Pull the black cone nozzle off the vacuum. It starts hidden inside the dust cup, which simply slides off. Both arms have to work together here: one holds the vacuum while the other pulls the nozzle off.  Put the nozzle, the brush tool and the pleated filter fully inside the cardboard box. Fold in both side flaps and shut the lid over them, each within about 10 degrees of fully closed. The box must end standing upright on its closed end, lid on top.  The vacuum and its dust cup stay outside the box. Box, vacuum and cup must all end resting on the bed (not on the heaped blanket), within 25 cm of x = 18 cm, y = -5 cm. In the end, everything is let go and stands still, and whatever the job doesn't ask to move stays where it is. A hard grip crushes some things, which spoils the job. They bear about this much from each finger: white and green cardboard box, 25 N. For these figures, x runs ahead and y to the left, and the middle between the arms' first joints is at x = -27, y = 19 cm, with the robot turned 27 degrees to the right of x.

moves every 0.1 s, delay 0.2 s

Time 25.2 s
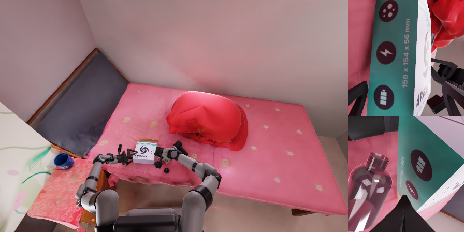C552 R473788386455579541415448506000e554709312 L436786379583538540534407518089e399722292

L514493503502501488495
R498500499 L511494504501501491495
R501495497 L505495504501500496492
R503490496 L502498502501500499492
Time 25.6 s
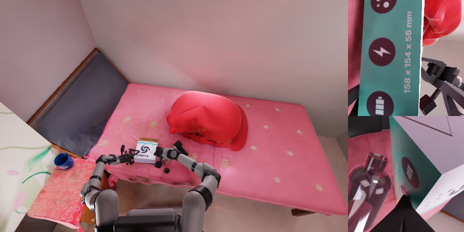C552 R474788386455579542415448506000e554709312 L441784380588524541519403516085e402723295

R506486494 L502499501501500500492
R513489495 L500501500500500501492
R513489497 L500501501500500500492
R510491497 L499502501500500501492
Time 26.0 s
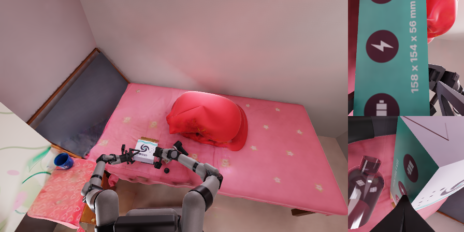C552 R473784383452578541416446505000e557708311 L442783380589522541517403515072e403723296

R508493497 L500502500500500501492
R506496499 L501499500500500500492
R507497500 L501500500500500500492
R506497498 L500501500500500500492
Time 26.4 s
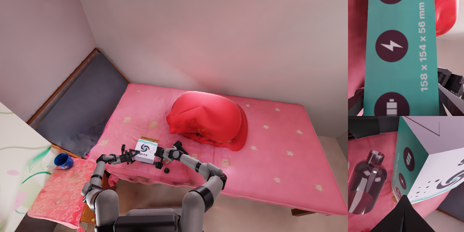C552 R476780382453578541416446505000e560705310 L442783380588522541517403515058e403723296

R506496498 L499501500500500500493
R506496499 L499502499500500501495
R506496499 L499502499500500501495
R505498499 L500500500500500500506
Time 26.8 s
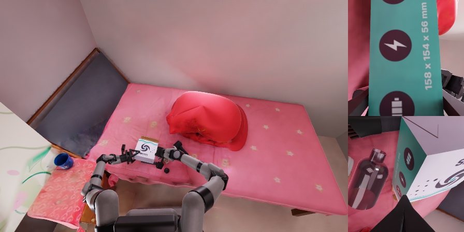C552 R476779381452578541416446505000e561704310 L442783380588522541517403515057e403723296

R504500500
R504501501
R503500501
R503501501
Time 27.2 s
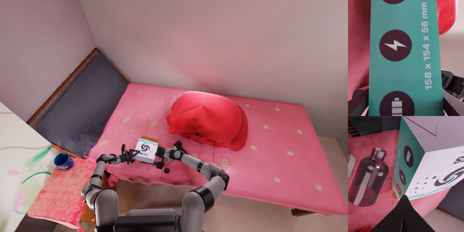C552 R477778381453578541416446505000e562703310 L442783380588522541518403515057e403723296

R504501501
R503500500
R502500500
hold
hold
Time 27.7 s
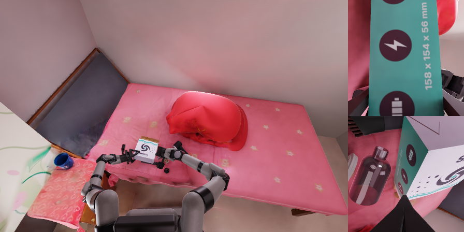C552 R478778381454578541415447506000e562703310 L442783380588522541518403515057e403723296

hold
R499498499 L497494500503502501500
R500497499499499501500 L495488500506503502500
R501494498499498502500 L491479500512505504500
R502491497499497502500 L489473500516507504500
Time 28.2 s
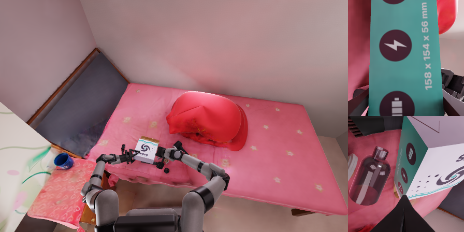C552 R477778381453578541416447506000e562702310 L441782380589523540520403511057e401722295

R502487496499496503500 L488478497517508505500
R500483495498495505500 L488484495516509506500
R501480495498495505500 L492488494516509506500
R502479495498495505500 L493491494516508506500
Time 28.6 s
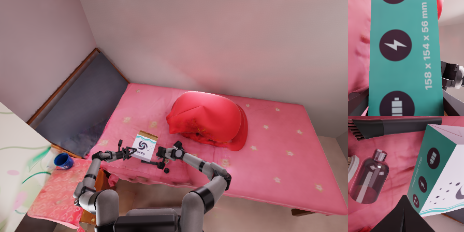C552 R478774378448578536418444503000e564700309 L437771380591520535527405485057e395718291

R501479494498495506500 L495492494517508505500
R502479494498495506500 L495497491516509505500
R502481493498494505500 L495498491516509505500
R502481494498494505500 L495496492516509505500
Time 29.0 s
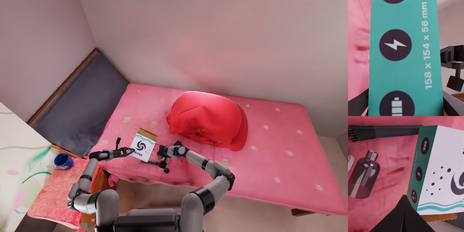C552 R478766375440575529422438500000e566696308 L434768379593521530532415459057e391715288

R501482494498494506500 L495496493516509505500
R501484494498495506500 L495496493516509505500e496504490
R502486494497495505500 L495496493516508505500e496505490
R503487494497495505500 L496497493517508505500
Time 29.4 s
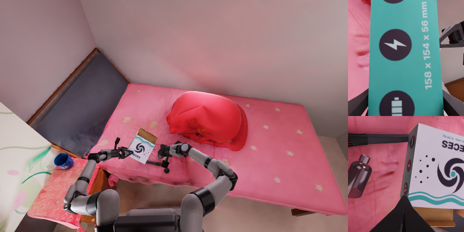C552 R478760372433571521427432496000e568693308 L432766376595523523532430436057e389715285

R503488495498495505500 L495499493516509505500
R503490494497495505500 L495498494516509505500
R503491494497495506500 L495498495517508505500
R502491495498495506500 L495500495517508505500
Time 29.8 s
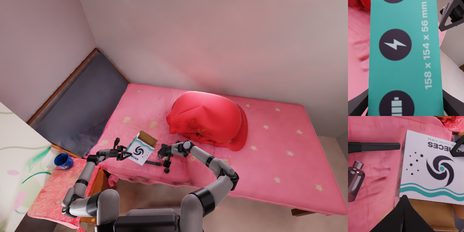C552 R479755369427568512432427494000e569691308 L430765374595525518528450418057e388716282

R502493494498495505500 L495502495516509505500
R502494494498495505500 L496502496515508505500
R502496497498496503500 L498502498509505503500
R502497497499497502500 L499502497509505502500
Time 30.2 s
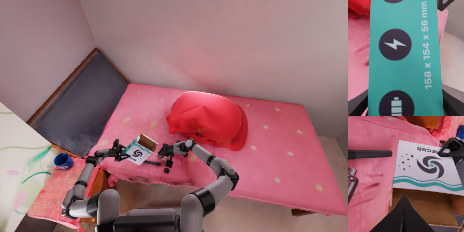C552 R480751366422562504438422492000e569691308 L428764373594530513522474406057e388717281

R500497496499497503500 L498502498511506503500
R500496496499497503500 L498502498510505503500
R501497496498497503500 L498503498512506504500
R501497497498497503500 L497503497516508504500
